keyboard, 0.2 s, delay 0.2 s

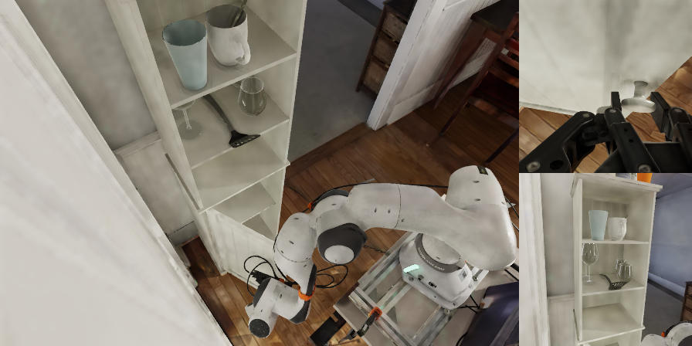R 73 1405 324, 21 80 57, 94 0 -34, 34. Camera 1396, 0 85 53, 100 0 0

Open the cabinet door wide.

> x33
